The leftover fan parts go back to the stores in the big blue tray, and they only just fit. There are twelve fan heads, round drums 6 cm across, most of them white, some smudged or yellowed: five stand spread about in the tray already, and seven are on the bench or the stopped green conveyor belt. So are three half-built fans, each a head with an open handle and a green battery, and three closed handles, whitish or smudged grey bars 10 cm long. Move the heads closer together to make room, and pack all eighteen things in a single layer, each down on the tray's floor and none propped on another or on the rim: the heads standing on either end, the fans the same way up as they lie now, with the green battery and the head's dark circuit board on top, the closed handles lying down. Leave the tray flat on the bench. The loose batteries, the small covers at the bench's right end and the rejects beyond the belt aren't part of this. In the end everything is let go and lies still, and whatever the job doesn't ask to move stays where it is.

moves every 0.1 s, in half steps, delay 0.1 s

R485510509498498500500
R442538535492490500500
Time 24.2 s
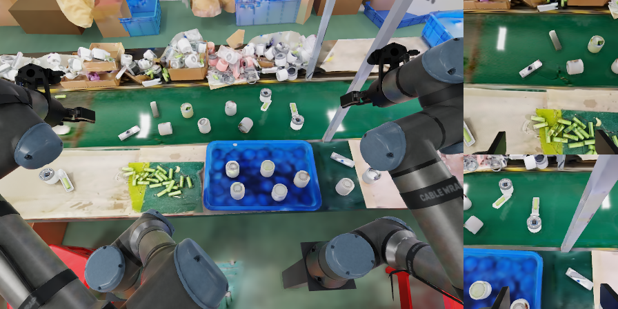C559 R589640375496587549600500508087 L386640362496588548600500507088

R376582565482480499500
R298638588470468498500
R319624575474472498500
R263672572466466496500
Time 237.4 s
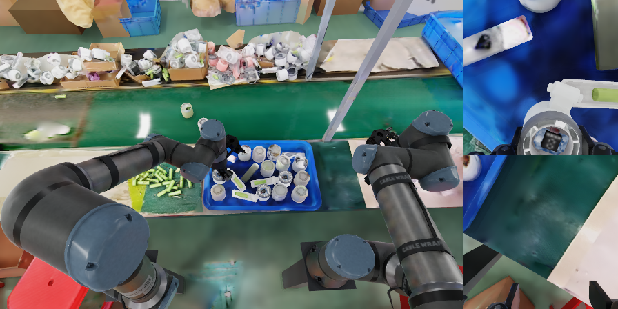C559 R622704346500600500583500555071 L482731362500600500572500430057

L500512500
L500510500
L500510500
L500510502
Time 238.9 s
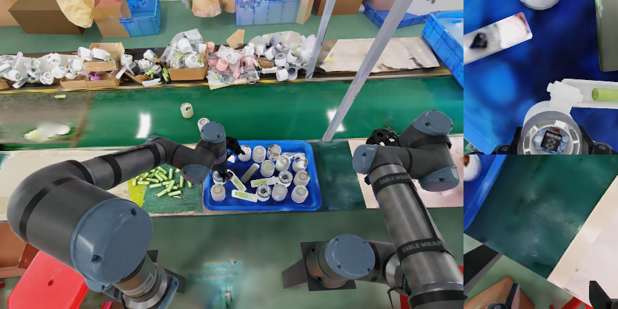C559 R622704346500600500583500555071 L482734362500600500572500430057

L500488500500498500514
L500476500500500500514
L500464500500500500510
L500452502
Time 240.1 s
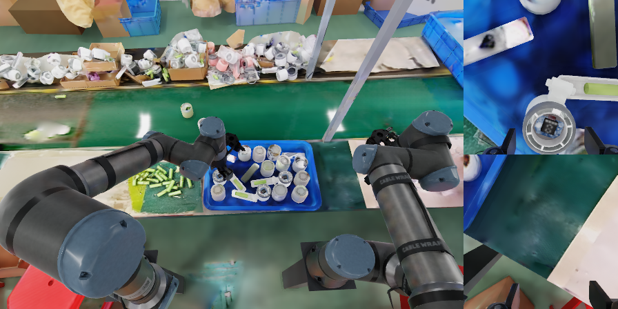C559 R622704346500600500583500555071 L482728362500600500572500431071

L502496502
hold
hold
hold
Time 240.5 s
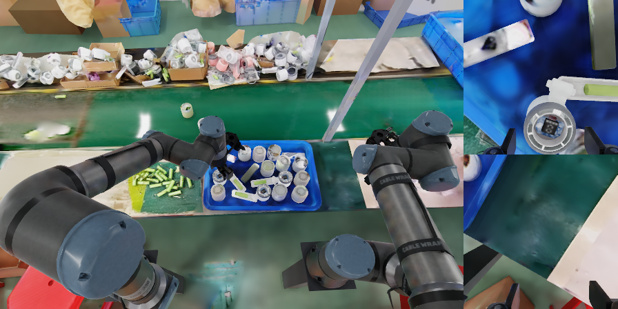C559 R622704346500600500583500555071 L482727362500600500572500431071

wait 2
L499500510500498500500
L496496540500490500500
L491490588500480500500
L479486645500468500500
L464482700500456500500
L445480749498444500500
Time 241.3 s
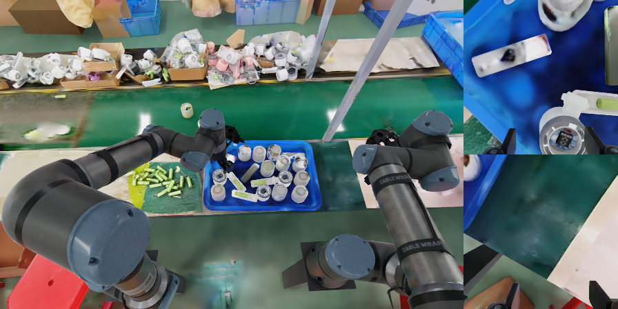C559 R622704346500600500583500555071 L481725374500600500578500437071

L450486705498454500500
L428490728498448500500
L405496745498444500500
L418498695500454500500
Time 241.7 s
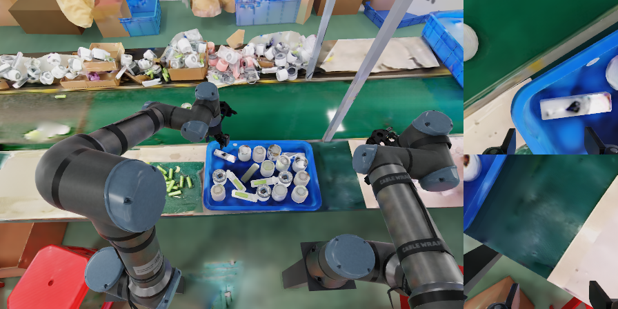C559 R622704346500600500583500555071 L474723401500600500590500455071

L395504716500448500500
L372510723500444500500
L393510678500454500500
L373516685498450500500
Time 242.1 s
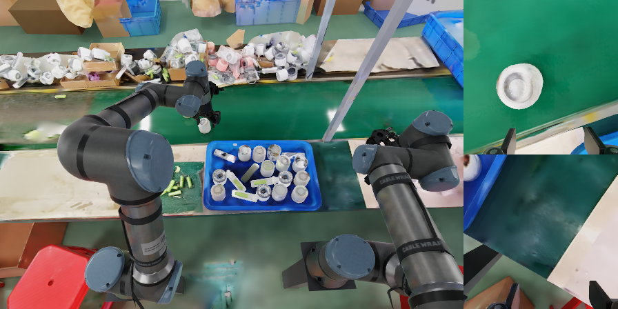C559 R622704346500600500583500555071 L462723428500600500597500476071

L363520676498450500500
L356524670498452500500
L363524648500456500500
L389522614500466500500
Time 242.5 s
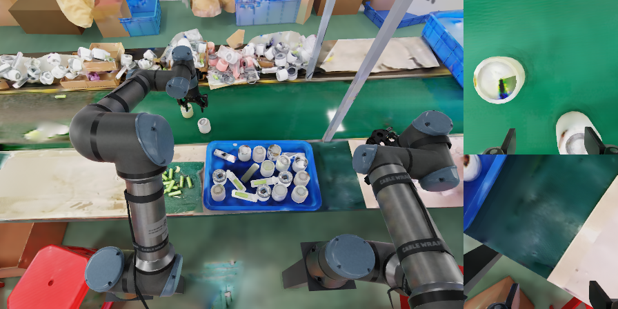C559 R622704346500600500583500555071 L446725448500600500600500495071

L423516574500476500500
L453512541500486500500
L475508521498492500500
L487506509
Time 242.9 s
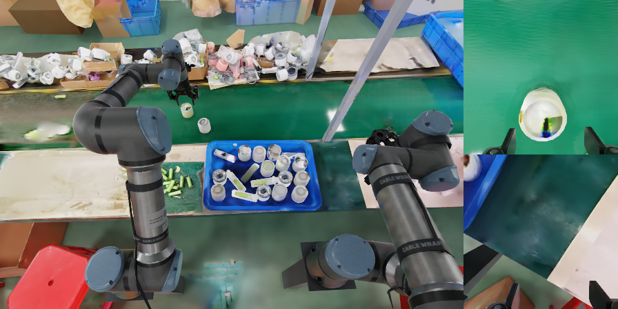C559 R622704346500600500583500555071 L438726457500600500600500505071

L494506504
L496506502
L498506500
L498504500
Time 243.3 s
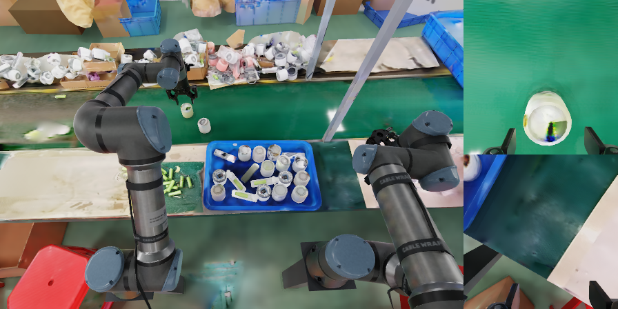C559 R622704346500600500583500555071 L437727458500600500600500506071

hold
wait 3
L502522500
L500562500
L500584500
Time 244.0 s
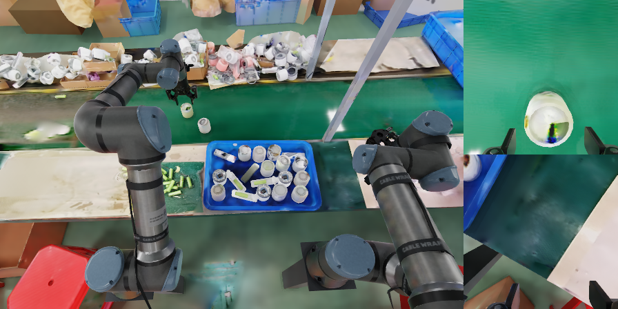C559 R622704346500600500583500555071 L437728458500600500600500506071

L500576500
L500556500
L500534498
L500518498
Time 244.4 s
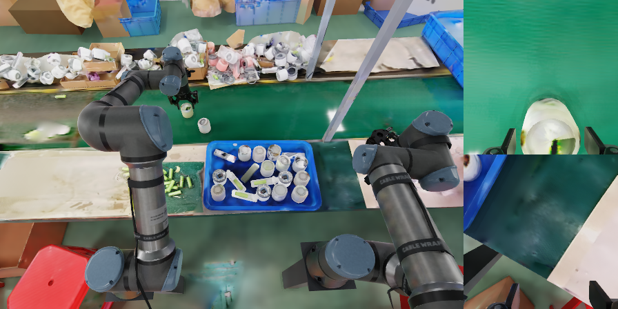C559 R622704346500600500583500555071 L437737458500600500600500506071

L500510498
L500504498
hold
hold
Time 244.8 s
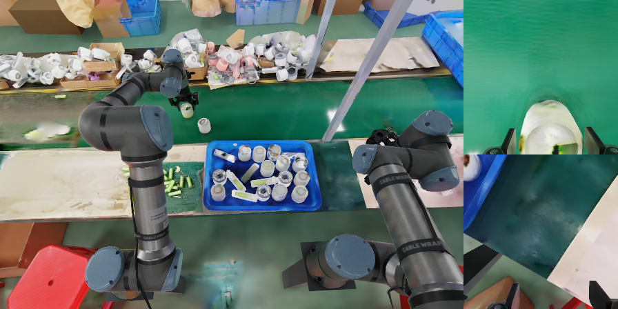C559 R622704346500600500583500555071 L437738458500600499600500506071

hold
hold
L500496502502500500468
L500496502502500500468
L500496502502500500468
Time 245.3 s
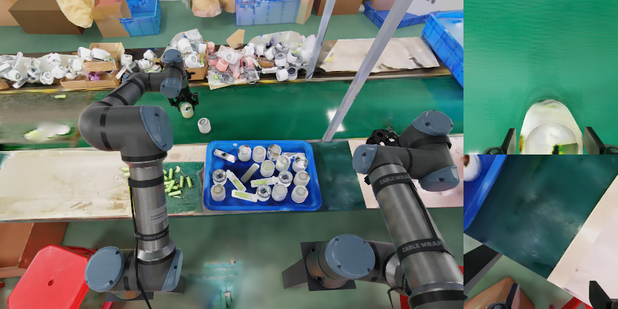C559 R622704346500600500583500555071 L437738457500600499600500506071

L500494502
L500482502500500500481
L500472500500500500483
L500464500500500500483
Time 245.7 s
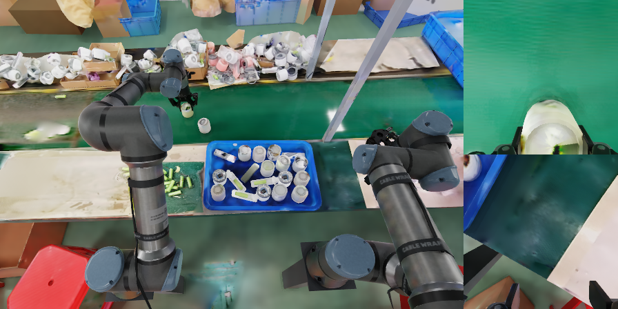C559 R622704346500600500583500555071 L437737457500600500600500506056

L500456502500500500483
L500454502
L500452502
L500450500
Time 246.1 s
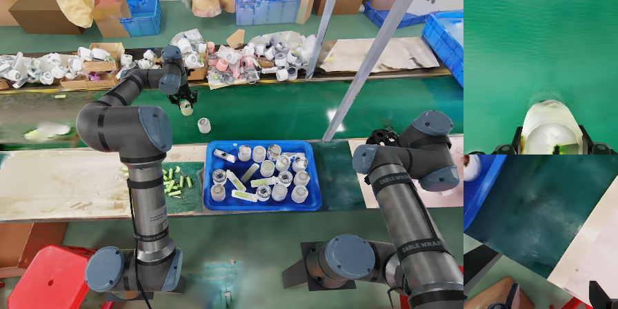C559 R622704346500600500583500555071 L437732458500600500600500506056

L500450500
L500448500
L500448500
L500460502
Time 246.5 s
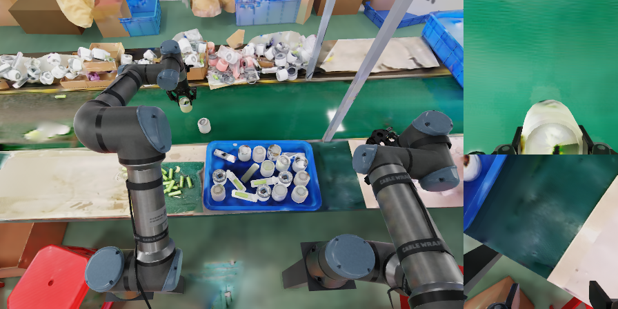C559 R622704346500600500583500555071 L437726457500600500600500506056

L500472502
L500484502
L500492500
L500496500
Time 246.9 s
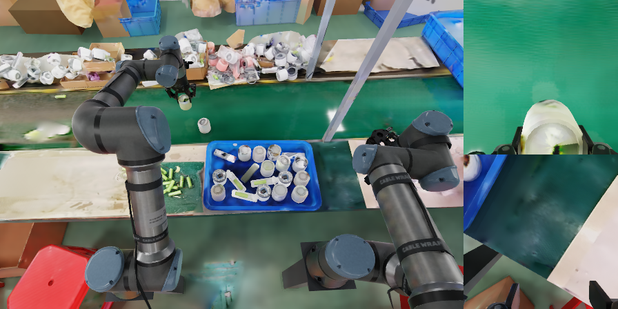C559 R622704346500600500583500555071 L437723458500600500600500506056

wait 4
L506500494
L523498479500494500490
L551492455500486500490
L583488423500476500490
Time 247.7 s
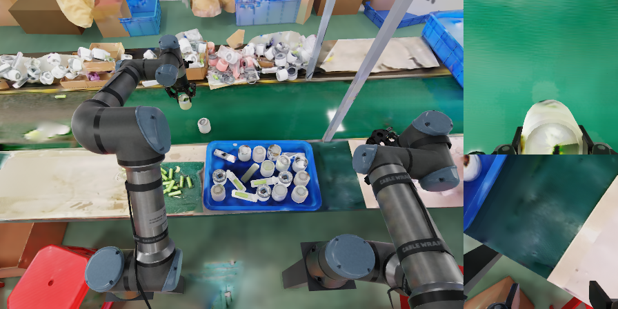C559 R622704346500600500583500555071 L438722456500600500600500507056

L613484389500468500490
L635482354500460500490
L649482323500454500490
L655484293500448500490
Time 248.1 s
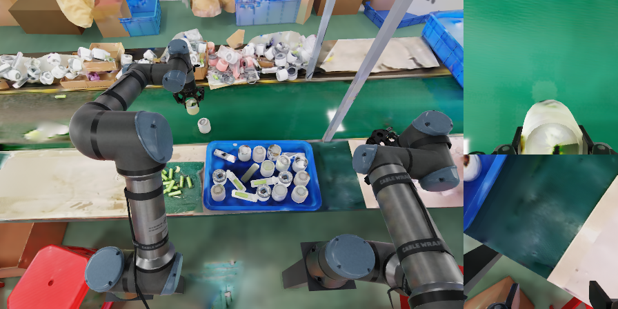C559 R622704346500600500583500555071 L452720443500600500598500521056

L618488333500458500490
L613492318500456500490
L606496306500456500490
L605502286498452500490
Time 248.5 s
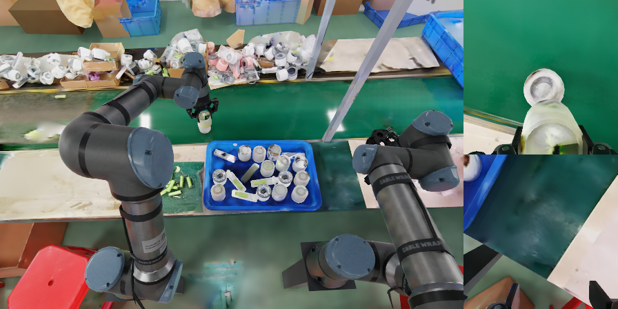C559 R622704346500600500583500555071 L467718421500600500592500539056

L598506273498450500490
L583510277498452500490
L566512296500456500490
L550512327500464500490
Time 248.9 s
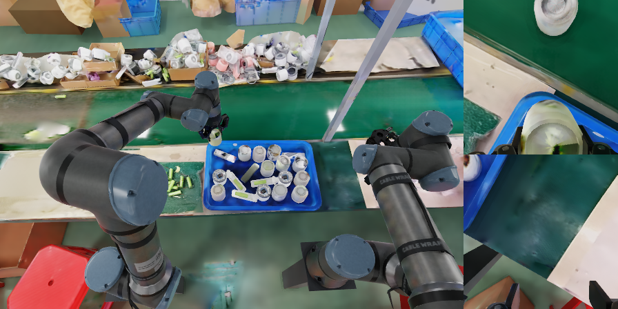C559 R622704346500600500583500555071 L478718395500600500582500557056

L534512370500472500490
L519510415500482500490
L511508449500490500490
L506504472
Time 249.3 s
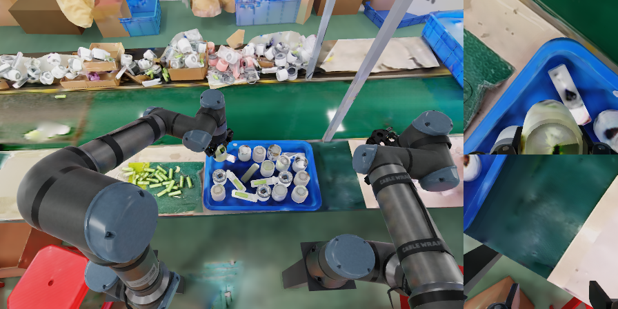C559 R622704346500600500583500555071 L482719380500600500576500565056

L503504486
L500502492
L500502496
L500502496
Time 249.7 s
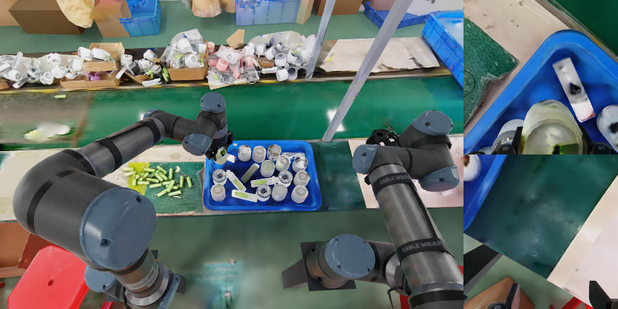C559 R622704346500600500583500555071 L483719379500600500575500566056

hold
hold
hold
hold
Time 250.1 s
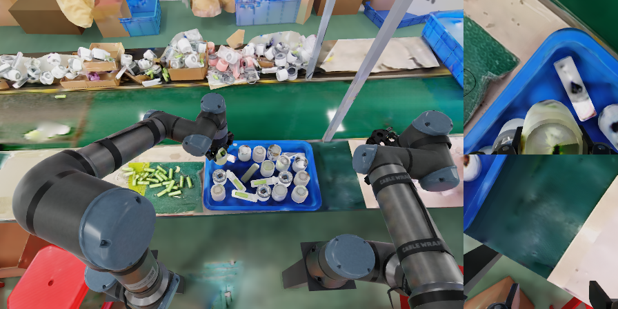C559 R622704346500600500583500555071 L483720378500600500575500566056

hold
L500512502
L500524502
L498532502
L498540500
L498540500
L498538500
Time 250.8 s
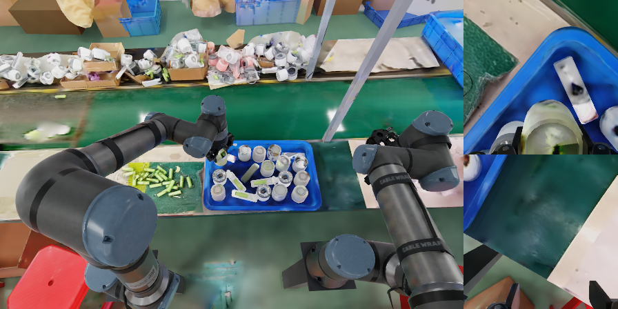C559 R622704346500600500583500555071 L483723379501600500575499566056

L498534500
L498532500
L498528500
L498526500
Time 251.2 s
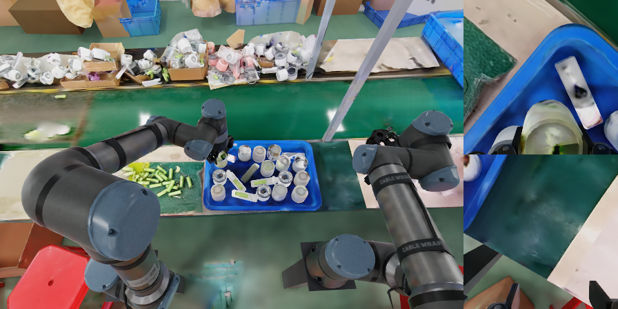C559 R622704346500600500583500555071 L483727379501600500575499566056

L498524500
L498524500
L498522500
L498520500
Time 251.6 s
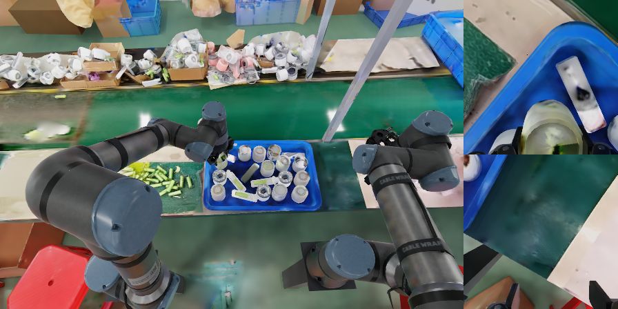C559 R622704346500600500583500555071 L483729379501600500575499566056

L498518500
L498518500
L498516500
L498514500
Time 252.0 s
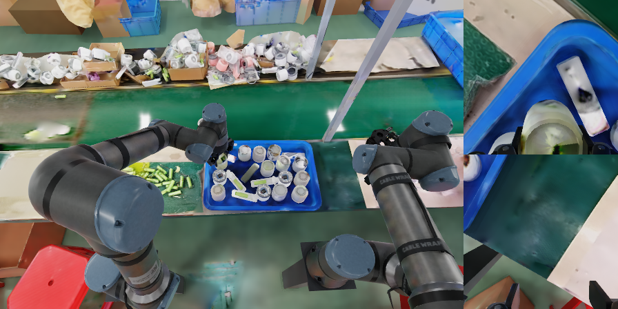C559 R622704346500600500583500555071 L483731379501600500575499566056

L498514500
L498512500
L500512500
L500512500
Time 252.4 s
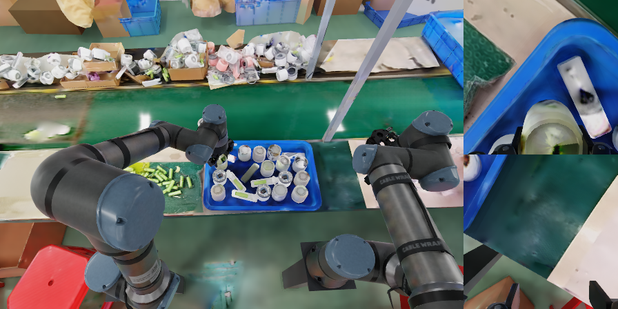C559 R622704346500600500583500555071 L483732379501600500575499566056

L500512500
L498512500
L498512500
L498512500
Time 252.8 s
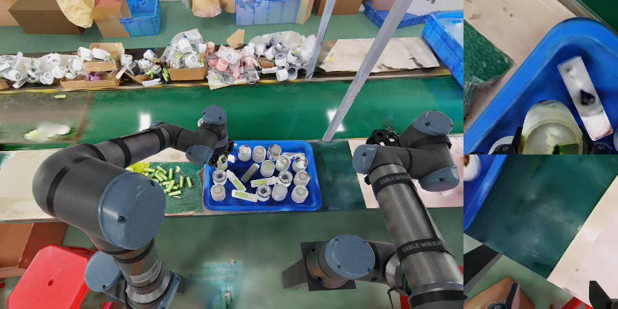C559 R622704346500600500583500555071 L483733379501600500575499566056

L498512500
L498510500
L498508500
L500506500
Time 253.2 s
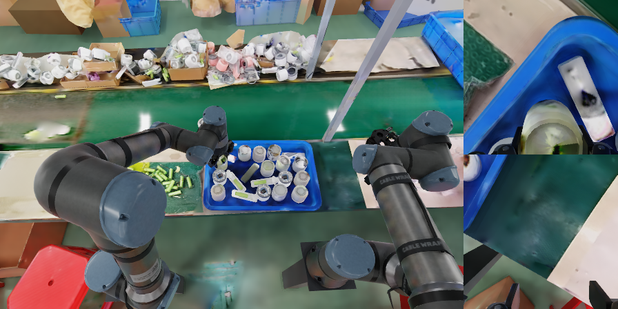C559 R622704346500600500583500555071 L483734379501600500575499566056

L500506500
L500504500
hold
hold
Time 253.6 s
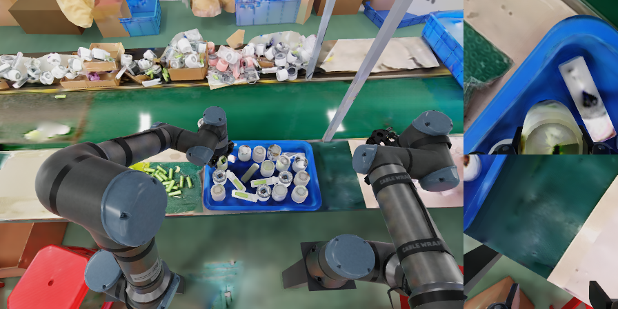C559 R622704346500600500583500555071 L483735379500600500575500566056

hold
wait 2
L500500500500500502515
L500498500500500502515
L500486500500500502515
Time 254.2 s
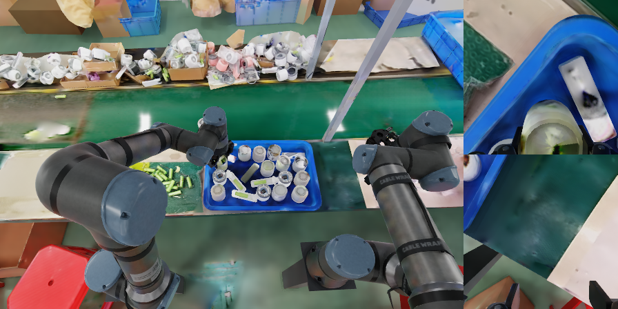C559 R622704346500600500583500555071 L482735379500600500575500566056

L500474500500500500515
L500464500500500500511
L500454502
L502448502
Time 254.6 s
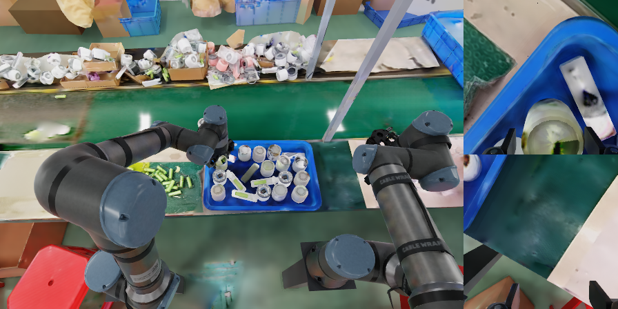C559 R622704346500600500583500555071 L482733378499600499575501566070

L502448502
L502458502
L502470502
L500482502
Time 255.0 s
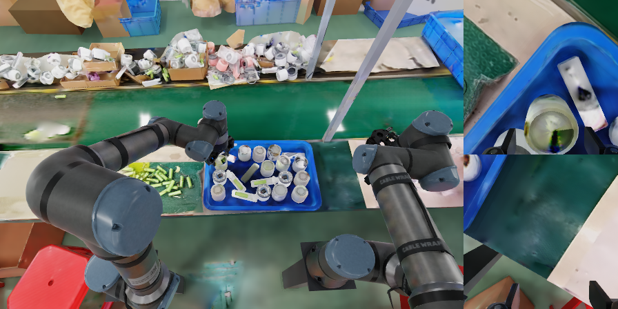C559 R622704346500600500583500555071 L482727378499600499575501566070

L500488502
L500494500
L500496500
hold
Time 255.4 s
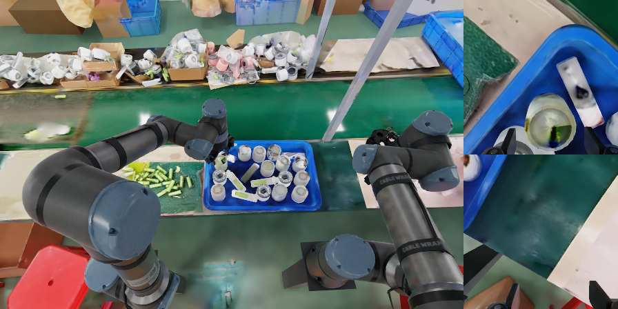C559 R622704346500600500583500555071 L482726379500600500575500566070

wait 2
L500504500
L500504500
L500504500
L500504498
L500504498
hold
